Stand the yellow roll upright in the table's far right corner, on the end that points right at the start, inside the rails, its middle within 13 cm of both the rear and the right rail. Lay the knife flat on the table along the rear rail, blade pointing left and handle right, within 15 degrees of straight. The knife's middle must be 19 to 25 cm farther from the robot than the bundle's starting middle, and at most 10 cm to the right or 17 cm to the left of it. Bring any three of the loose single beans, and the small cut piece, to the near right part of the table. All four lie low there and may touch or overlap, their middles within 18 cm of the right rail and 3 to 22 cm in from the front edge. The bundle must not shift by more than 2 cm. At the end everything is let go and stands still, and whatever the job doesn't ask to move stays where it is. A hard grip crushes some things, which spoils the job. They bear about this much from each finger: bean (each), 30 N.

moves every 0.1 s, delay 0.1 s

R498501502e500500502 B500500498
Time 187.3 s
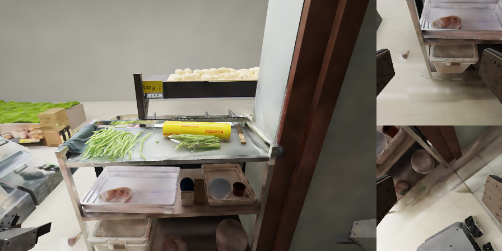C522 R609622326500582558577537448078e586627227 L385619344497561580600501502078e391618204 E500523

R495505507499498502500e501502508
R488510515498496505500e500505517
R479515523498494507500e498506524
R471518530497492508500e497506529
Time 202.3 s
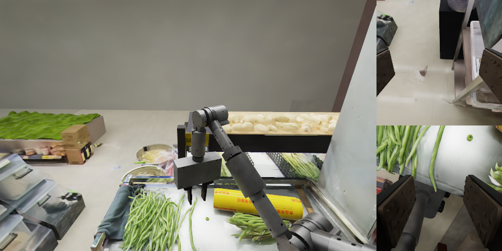C523 R508623374499600502594500535042e558597317 L386678347496561579600502503078e403614198 E500523

B516510503
B516511503
B516511502
B516511502
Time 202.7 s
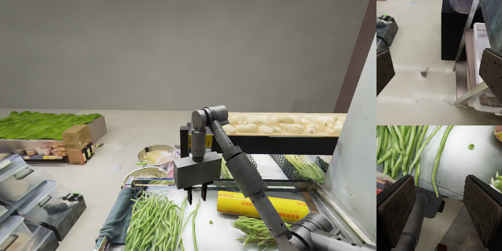C522 R508622372499600502594500535042e559596315 L387677344496561579600502504078e405613195 E500523

B516510502
B516510502
B516510503
B516511503
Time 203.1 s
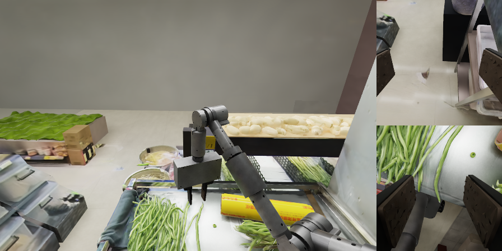C522 R504620372499600502594500534042e554595315 L382676345496561579600502503078e399611196 E500523

B516511503
B516511502
B516510502
B516510502
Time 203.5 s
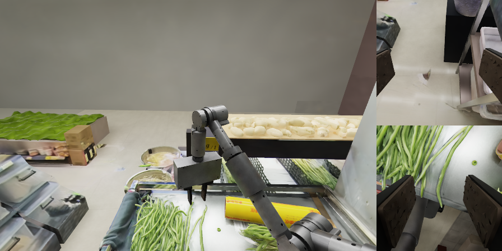C522 R506621374499600502594500535042e557596318 L385676346496561579600502504078e403612197 E500523

B516510502
B516510502
B516511502
B516511503
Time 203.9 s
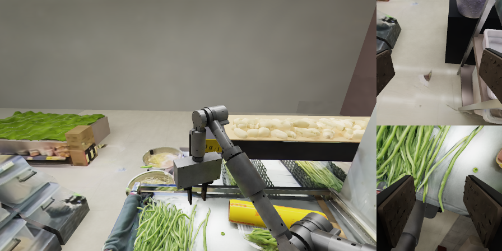C522 R506620375499600502594500534042e557595318 L385675348496561579600502503078e402611199 E500523

B516511503
B516510503
B516510502
B516510502
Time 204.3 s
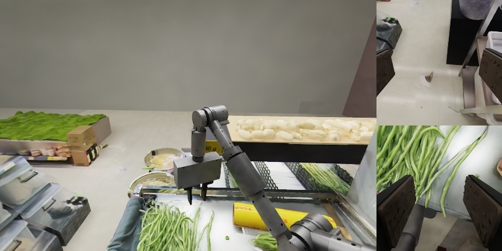C522 R505622370499600502594500534042e555596313 L383677343496561579600502503078e400613194 E500523

B516510502
B516511502
B516511502
B516511503
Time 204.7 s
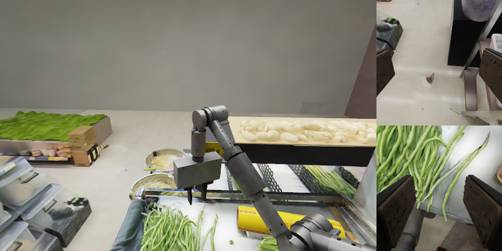C523 R512625369499600502594500535042e562599312 L391680342496561579600502503078e408616193 E500523

B516510503
B516510502
B516510502
B516510502
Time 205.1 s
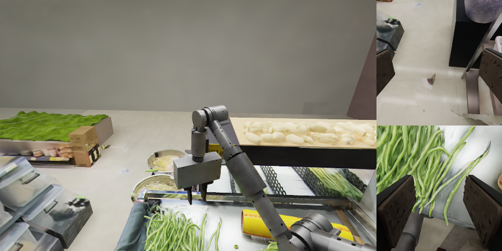C522 R505621372499600502594500535042e556596315 L384676345496561579600502503078e401612196 E500523

B516511502
B516511503
B516511502
B516510503
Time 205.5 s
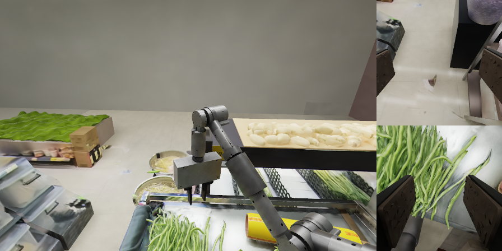C523 R504622373499600502594500533042e554596316 L382677348497561579600502502078e398613199 E500523

B516510502
B516510502
B516510502
B516511503
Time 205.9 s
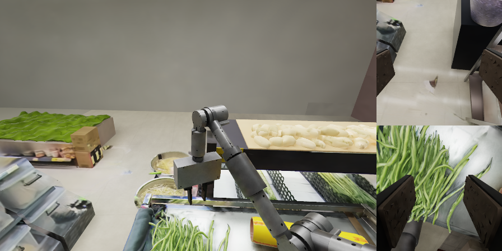C522 R505619375499600502594500534042e556593317 L384674348497561579600502503078e400610199 E500523

B511508502
B507505501
hold
hold
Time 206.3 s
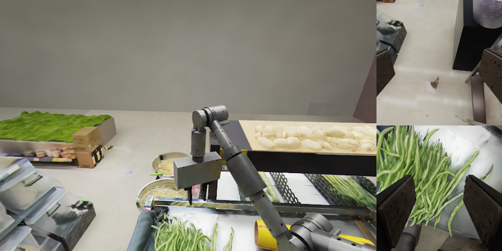C523 R506620370499600502594500534042e556595312 L384675343497561579600502503078e401611194 E494528

E342630
E342630
E385587
E455526
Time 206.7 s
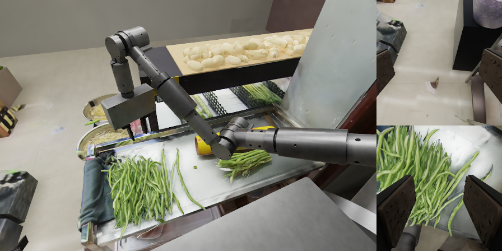C543 R451617359498600501573500568042e520592326 L350672287466561572591502542078e424608156 E475545

E492502
hold
hold
R503500506e502501502
R511503521498502501500e507504506
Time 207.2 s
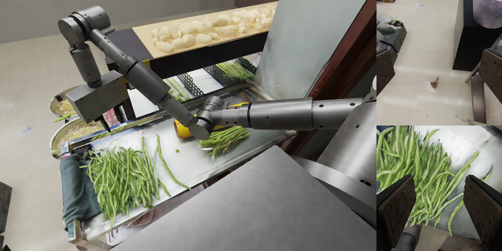C550 R442614352498600500563501578042e516590329 L351669264456561566584502555078e444605145 E468549

R524506541495504503500e514508511
R541510560494507504500e521513517
R559515575494509504500e528516521
R579520586495512504500e535518523
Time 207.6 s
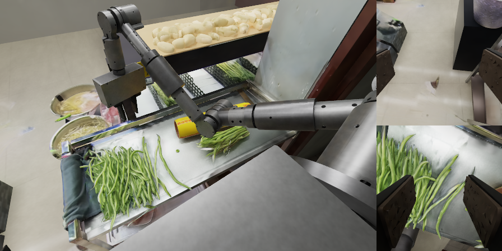C550 R461619378492599493569511571042e525595335 L351669264456561566584502555078e443605145 E468549

R601525590496514504500e542519524
R623528586497516503500e548520523
R640528575498517501500e552519521
R651526560500517499500e554517519
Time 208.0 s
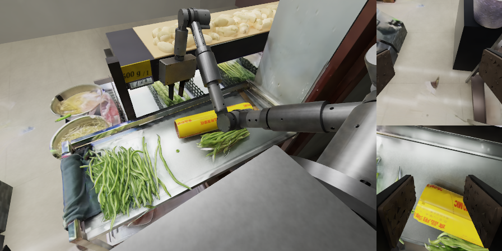C550 R514630413486599492582516554042e544602344 L351669264456561566584502555078e443605145 E468549

R656522542501517497500e555515515
R651515525501516496500e553511512
R636509510501515495500e549508509
R614504500501512495500e541505506
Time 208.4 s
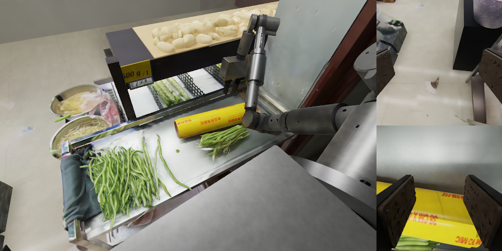C550 R568636422490599496592511537042e561606349 L352669264456561566584502555078e443605145 E468549

R585500495501509496500e531503503
R550499495501505498500e518502501
R519499497e507500500
R503500499
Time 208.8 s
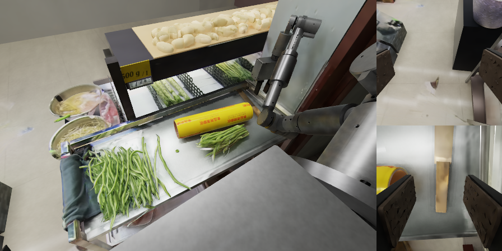C550 R592635421494600498595507529042e571608350 L351669264456561566584502555078e444605145 E468549

hold
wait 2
R500519501e499505493
R501555501e496514478
R500563498e496515475
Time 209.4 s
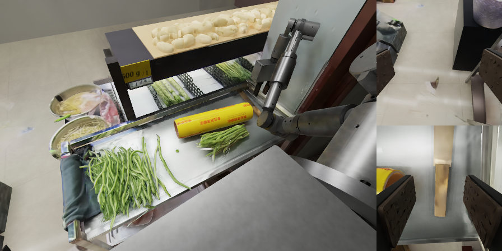C550 R591645422494600499595506531042e571609348 L351669264455561566584502555078e444605145 E468549

R499534496e498508486
R499508498
hold
hold
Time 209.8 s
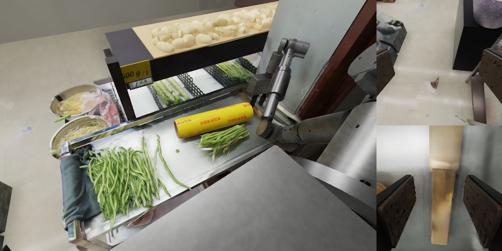C550 R591655421494600497595507530042e570613342 L351669264456561566584502555078e443605145 E468549

hold
R501507498500502500500e499502496
R504521495500503500500e499505489
R504523494500503500500e499506489
R502513495e499503493
R500503499
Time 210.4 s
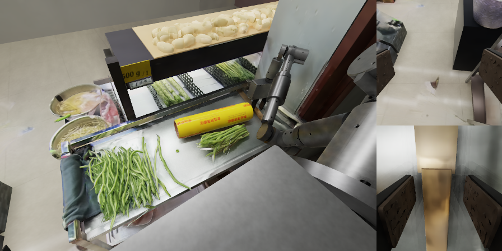C550 R593661419494600497596507527042e570614340 L351669264456561566584502555078e443605145 E468549

hold
hold
hold
R500499500500500500492
R500499500500500500492
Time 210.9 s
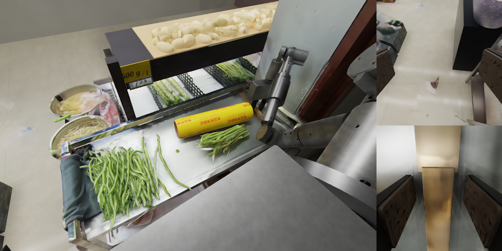C550 R592661419494600497596507527037e570614339 L351669264456561566584502555078e443605145 E468549

R500500500500500500484
R500500500500500500484
R500499500500500500484
R500500500500500500484
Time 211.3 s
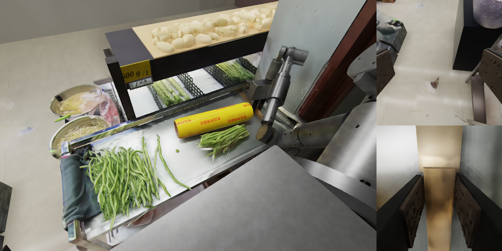C550 R592661419493600497596507527025e570614339 L351669264456561566584502555078e443605145 E468549

R500500500500500500492
R500500499500500500492
R500500500500500500492
hold
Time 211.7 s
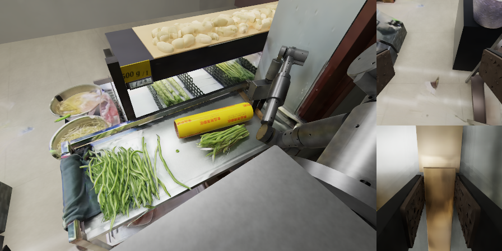C550 R592661419493600498596507527025e570615338 L351669264456561566584502555078e444605145 E468549

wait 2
R507498486e503505491
R520494461e507513474
R523493455e508514470
R512497475e505507484
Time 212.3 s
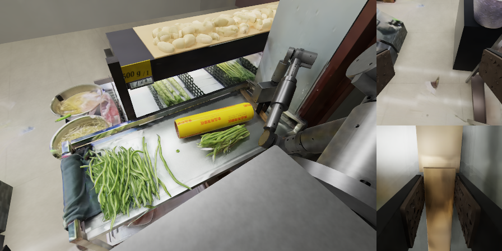C550 R599659407494600498596507526025e571617334 L352669264456561566584502555078e443605145 E468549

R502500494
hold
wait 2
R500489503e502498506
R500460507500498500490e507491521
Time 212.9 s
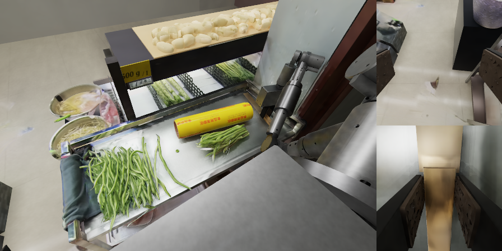C550 R599658405493600497596508526025e573617334 L351669264456561566584502555078e444605145 E468549

R501428510501496500490e512483537
R500408507501496500490e516476547
R497406500e517472547
R496420495502499500490e515473539
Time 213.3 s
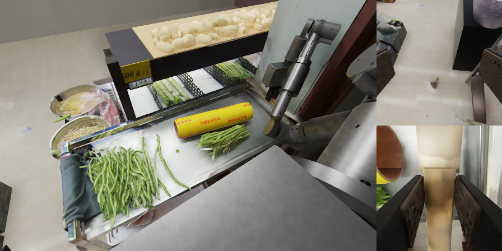C550 R598624407493600497595508531025e577611346 L351669264456561566584502555078e444605145 E468549

R498449495e509482525
R499480498e504492510
R500496500
hold
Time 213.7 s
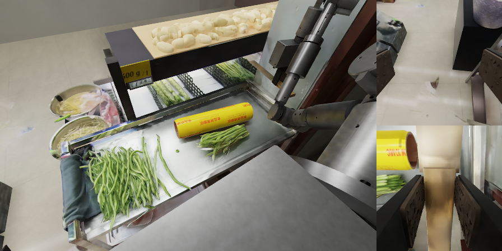C550 R598611406493600499595507531025e581605355 L351669264456561566584502555078e443605145 E468549

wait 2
R497500502500497500490e499499500
R491503507500490499490e497500500
R481508513501481499490e493500499
R471512518502472498490e490501498
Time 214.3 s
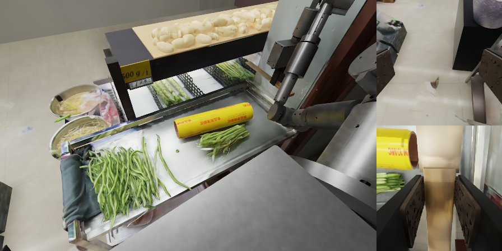C550 R594612409494600498589506545025e579605355 L351669264456561566584502555078e443605145 E468549

R461515522502465498490e487501498
R453517523501460498490e486500498
R446519522501457498490e484500498
R441522519502456499490e484501497
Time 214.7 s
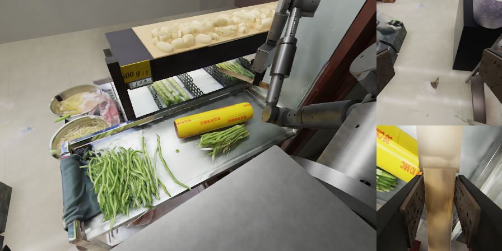C550 R572621419499600498542502591025e573606353 L351669264456561566584502555078e444605145 E468549

R439523515502456499490e484501496
R439523511501458499490e484500497
R442522507501461499490e485500497
R448520503500465500490e488500497
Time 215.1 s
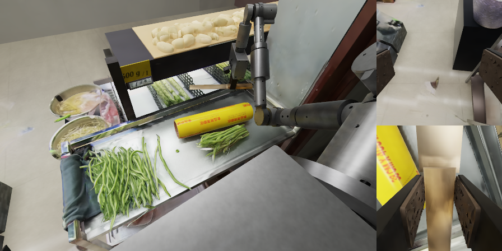C550 R547631423500600499482501598025e567606352 L351669264456561566584502555078e444605145 E468549

R456518500500471500490e490500498
R468513499500479500490e492500498
R481507499500488500490e495500499
R493503500500496500490e499500500
